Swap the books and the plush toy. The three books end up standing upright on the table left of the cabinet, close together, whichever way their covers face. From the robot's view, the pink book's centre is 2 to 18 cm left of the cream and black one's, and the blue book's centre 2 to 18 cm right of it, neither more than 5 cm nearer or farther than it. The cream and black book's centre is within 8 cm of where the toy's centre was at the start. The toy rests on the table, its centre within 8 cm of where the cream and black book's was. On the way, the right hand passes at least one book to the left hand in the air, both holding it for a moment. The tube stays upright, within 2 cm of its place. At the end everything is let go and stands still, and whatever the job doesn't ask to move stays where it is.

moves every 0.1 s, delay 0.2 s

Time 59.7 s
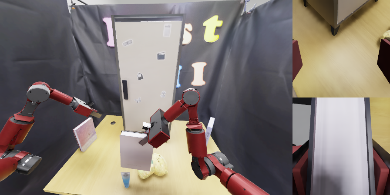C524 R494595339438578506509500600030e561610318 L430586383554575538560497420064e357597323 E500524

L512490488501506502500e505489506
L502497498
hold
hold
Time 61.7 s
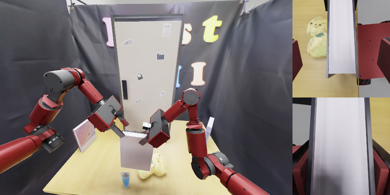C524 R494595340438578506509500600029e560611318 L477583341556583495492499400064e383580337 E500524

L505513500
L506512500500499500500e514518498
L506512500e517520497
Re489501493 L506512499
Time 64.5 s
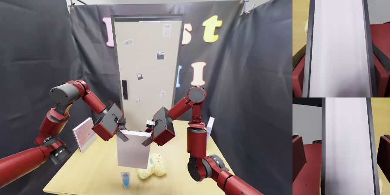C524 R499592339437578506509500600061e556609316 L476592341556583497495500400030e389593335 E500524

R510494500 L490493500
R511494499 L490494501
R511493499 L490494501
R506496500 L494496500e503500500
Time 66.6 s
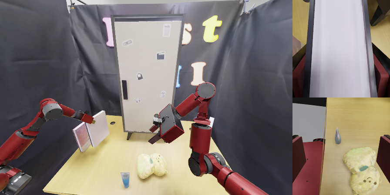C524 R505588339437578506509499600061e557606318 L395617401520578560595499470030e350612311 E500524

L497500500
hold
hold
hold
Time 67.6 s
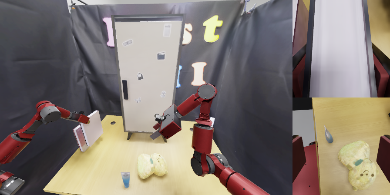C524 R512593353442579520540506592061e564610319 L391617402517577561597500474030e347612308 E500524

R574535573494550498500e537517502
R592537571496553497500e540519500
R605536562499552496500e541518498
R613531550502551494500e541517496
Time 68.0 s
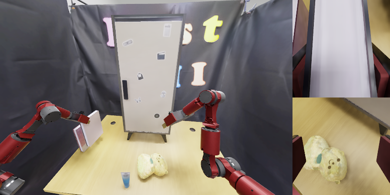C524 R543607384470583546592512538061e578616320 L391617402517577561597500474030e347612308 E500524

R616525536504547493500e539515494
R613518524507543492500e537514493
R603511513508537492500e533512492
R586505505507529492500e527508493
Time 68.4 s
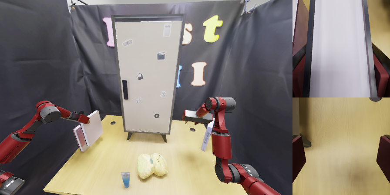C524 R593618401517580557594504467061e594623318 L391617402517577561597500474030e347612308 E500524

R563501500505521494500e519505495
R536500498503511496500e511503497
R513500499501504498500e504501498
hold
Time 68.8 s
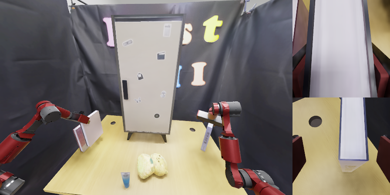C524 R620620402542573553579500438061e603626316 L391617402517577561597500474030e347612308 E500524

hold
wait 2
R502503502 L500505500
R504507504 L500510501
R504509504 L500512500
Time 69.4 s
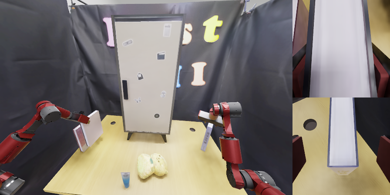C524 R621620402543573553578499438061e604627315 L391618402517577561597500474030e347613307 E500524

R504508504 L500512500
R504509504 L500512500
R504509504 L500512500
R504509504 L500512500
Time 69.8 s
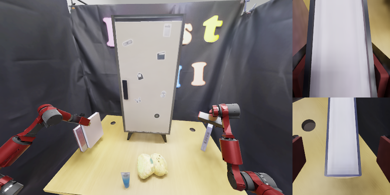C524 R623624404544573553578499438061e604628314 L391623402516577561597500474030e347616305 E500524

R504508504 L500512499
R503508504e495504496 L500512499
R503509504e495504496 L500512500
R503510504 L500512500
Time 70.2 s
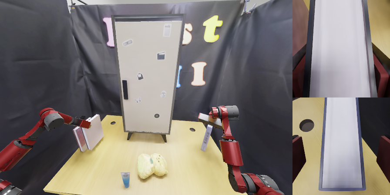C524 R625628406543573553578499437061e605629313 L391628402516577561597500474030e347619303 E500524

R504509504 L500512500
R504509504500499500488 L500512500
R503508504500499500488 L500512500
R503509504 L501511500
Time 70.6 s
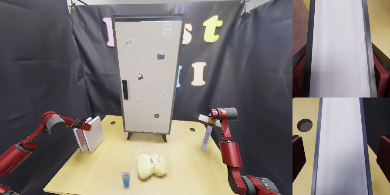C524 R626632408543573553578499438053e604631312 L391634402517577561597500474030e347621301 E500524

R504509504 L500509500
R502505502500500500460 L500504499500500500523
R500501501500500500460 L500501499500500500523
R500500500500500500466 L500500500500501500513
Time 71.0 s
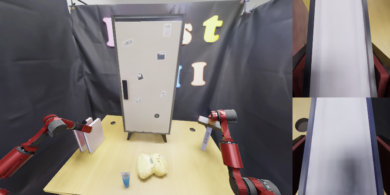C524 R628635409543573553579499438034e605632311 L391637402517577562597500474039e348623299 E500524

R500499500500500500466
R500499500500500500466
hold
R500494500 L500498499500500500512
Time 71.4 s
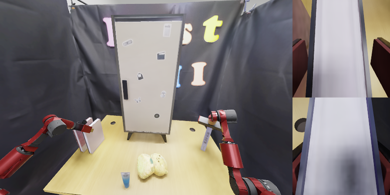C524 R628635409543573553579498438034e605632311 L391636403517576562596500474053e348623299 E500524

R500489500 L500495499500500500512
R501490496 L500494499
R503491492e497501499 L500494499
R504491490e497502498 L499495499
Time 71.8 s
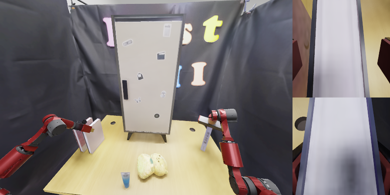C524 R627634408543574553579499438034e605631311 L391635402517577562596500474065e348623300 E500524

R504492489 L499494499
R504492490 L500494499
R504492490 L500494499
R503492490 L499494499
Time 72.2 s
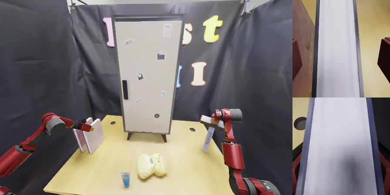C524 R629630403543574553579499438034e605632310 L391633402517577562596500474065e347622300 E500524

R503492489 L499494499
R504492489 L500494499
R504492490 L500494498
R504492490 L499494498
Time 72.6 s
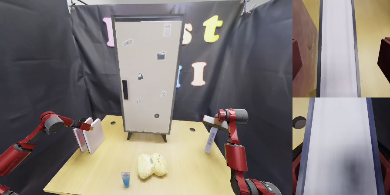C524 R630627399542573553579499438034e607632310 L391630401517577562596500474065e347621301 E500524

R504492490 L499494499
R504492490 L500495499
R503492490 L500495499
R502495494 L500496500
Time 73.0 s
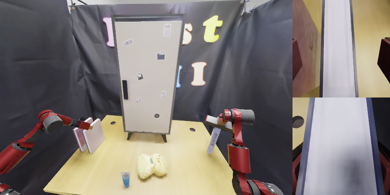C524 R631624395542574553579499438034e608633309 L391628401517577562596500474065e347620302 E500524

R502496495 L499497499
R502495493 L499496499
R503494494 L500496499
R503494494 L500497499
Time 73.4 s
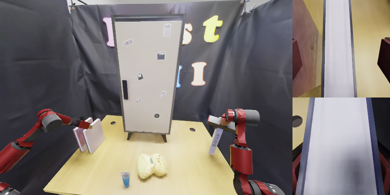C524 R632622391543574553579499438034e609633309 L391626401517577562596500473065e346619302 E500524

R502495494 L500497500
R502495495 L500497500
R502496496 L500497499
R502496496e496500500 L499498499
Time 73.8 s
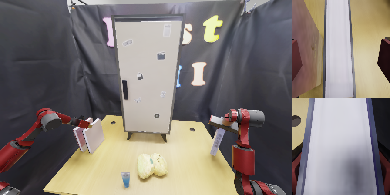C524 R633621389542574553579499438034e610633309 L391625400517576562596500474065e346618303 E500524

R501496496e496500501 L499498500
R501497497 L500498500
R502497497 L500498499
R501497497 L500498499
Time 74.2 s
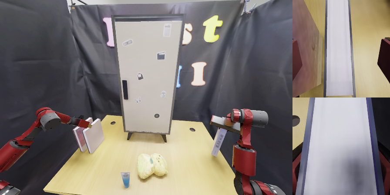C524 R633619387543573553579499438034e610633309 L391624400517576562596500474065e346617303 E500524

R501497498 L500498500
R501497498
R501497498 L500499500
R501497498 L500499499
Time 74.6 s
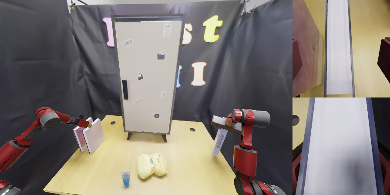C524 R634619386543574553579499438034e610632309 L391623400517576562596500474065e346617303 E500524

R501497498 L500499499
R501498498 L499498500
R501498498 L500498500
R501497498 L500498499
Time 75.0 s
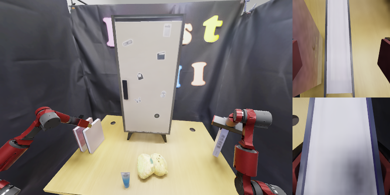C524 R634618385543573553579499438034e610632309 L391623400517576562596500473065e346617303 E500524

R501497498 L500498499
R501497498
R501497498 L500498500
R501498499 L500498500
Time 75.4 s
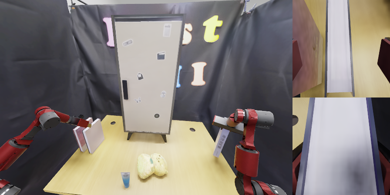C524 R634618384543574553579499438034e611632309 L390623400517577562596500474065e346617304 E500524

hold
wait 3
R494498501500498501490e499499501
R477496505500490502490e497497503
R457494508499480503490e495497504
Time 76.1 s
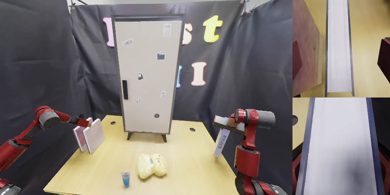C524 R634617383542574553579499439034e610632310 L390622400517577562596500473065e346616304 E500524

R440491506499472503490e493495505
R429488502500468502490e491495506
R426486496501466501490e491494506
R429484490501466500490e491494507
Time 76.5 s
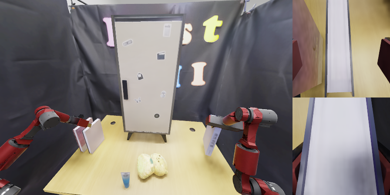C524 R614614386520575563595501468034e609630311 L390622400517577562596500473065e346616304 E500524

R439485486502470499490e492494506
R454488485502476499490e494496504
R474493490501486499490e496497503
R491497496500495500490e499499501
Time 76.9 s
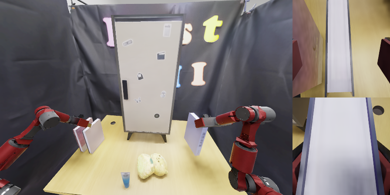C524 R586608382489574566599501515034e605628314 L390622400517577562596500473065e346616304 E500524

R498499499
hold
hold
hold
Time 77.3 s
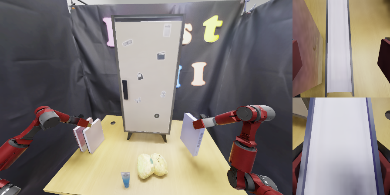C524 R581607380484574565597501524034e604627315 L391622400517577562596500473065e346616304 E500524

R493499499500498500490e498500500
R472497497500490500490e492497503
R447494491500479500490e485493506
R427490483500471500490e479490509
R415487472500465500490e474487510
R411485461500461500490e470485510
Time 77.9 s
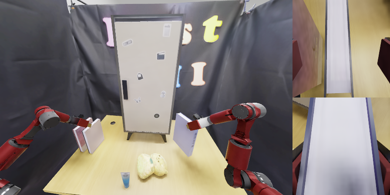C524 R561605376466574558587501550034e598625317 L391622400517577562596500473065e346616304 E500524

R415484452501460500490e469484509
R425484446501462500490e471484508
R437485445500465500490e473484507
R452487450500470500490e477486505
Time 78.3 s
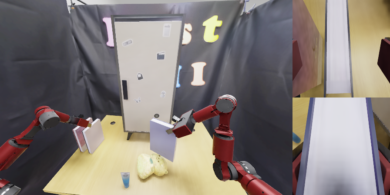C524 R524598356440574529543500590034e586619321 L391622400517577562596500473065e346616304 E500524

R468490460500477500490e482490503
R482494476500486500490e490494501
R494497492500495500490e497498500
R499499498
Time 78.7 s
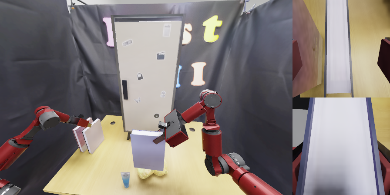C524 R510594341433574508512500599034e579614323 L391622400517577562596500473065e346616304 E500524

hold
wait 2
L509496499500503499500e502498503
L534485494500511498500e508493512
L565470487499521496500e515485524
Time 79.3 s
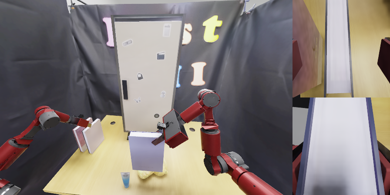C524 R509594339433574506509500600034e578613323 L391622400518576562596499472065e347615306 E500524

L586457476500529496500e522477532
L595447462501535497500e526471536
L593445449502538498500e528466536
L582446441504538500500e527463533
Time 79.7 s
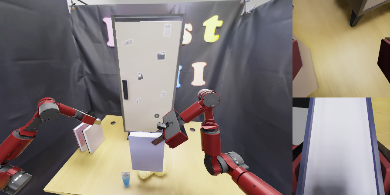C524 R509594339433574506509500600034e578613323 L420608391541575551581495442065e353609314 E500524

L565455440504534502500e525464527
L545467449503526503500e520470520
L525481468502516502500e512481512
L508492489501506501500e504493504
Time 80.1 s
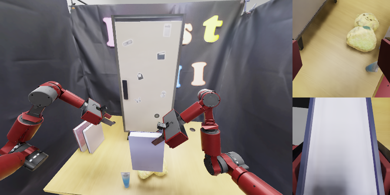C524 R509594339433574506509500600034e578613323 L454586364562575523536499407065e364595327 E500524

L501498498
hold
hold
hold
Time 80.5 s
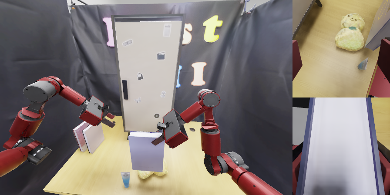C524 R509594339433574506509500600034e578613323 L456584360563575520531500405065e370588331 E500524

L531493483500512500500e518489510
L583481446499534501500e551466525
L586479435499536502500e558459525
L541488466500517501500e530479511
L508497493500503500500
hold
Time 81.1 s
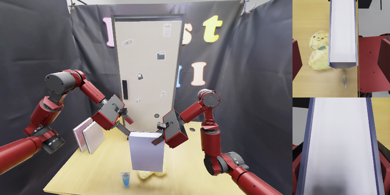C524 R509594339433574506509500600034e578613323 L484578340564576494491499400065e383580337 E500524

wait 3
L502505501500500501500
L505510501500499502500
L507511500500499502500e517513500
Re490503495 L507511500501499502500e521516500
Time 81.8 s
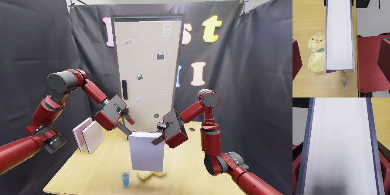C524 R509594339433574506509500600034e577614322 L484580341563577495492499400064e386580337 E500524

Re487503494 L507512499500499502500
L506512500500499502500
L506512500500498503500
L506511500500498503500e519513499
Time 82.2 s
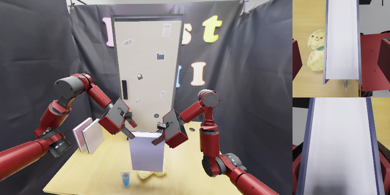C524 R508594339433574506508500600034e575614322 L487586341561579496494500400065e391585337 E500524

L506511500e520517497
Re487503494 L507512499500499501500
Re486502494 L506512499500499501482
L506511499500500500482
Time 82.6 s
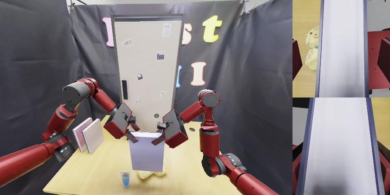C524 R509594339433574506509500600034e574614321 L490591342558581498496500400065e397590337 E500524

L504506500500500500495e511511497
L501502500500500500460e510508498
L501500499500500500460
L501499500499500500466
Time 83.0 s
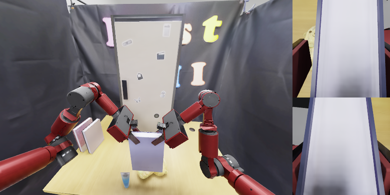C524 R508594339433574506508499600034e572614320 L491594341557582498496500400041e399593336 E500524

L500499501499500500467
L500500501500499500467
hold
hold
